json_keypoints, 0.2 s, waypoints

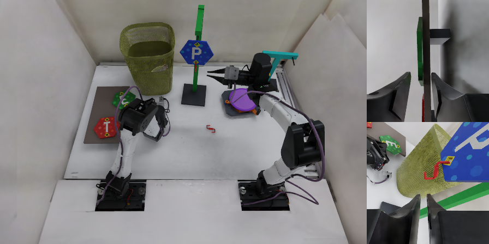R 396 -69 312, 18 98 -3, 70 -10 71, 11. L 420 291 59, 73 68 -1, -1 -1 -100, 29. Camera -190 44 943, 50 -1 -87, -1 -100 0
{"right": {"points": [374.7, -187.0, 316.1, 385.6, -67.4, 301.2, 407.1, -70.7, 323.1]}, "left": {"points": [332.1, 208.6, 60.9, 419.4, 290.4, 34.9, 419.9, 290.9, 83.7]}}

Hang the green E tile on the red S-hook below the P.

{"right": {"points": [374.6, -187.0, 316.0, 385.5, -67.4, 301.1, 407.1, -70.6, 322.9]}, "left": {"points": [341.4, 213.8, 61.3, 430.9, 293.2, 35.1, 431.5, 293.5, 83.9]}}
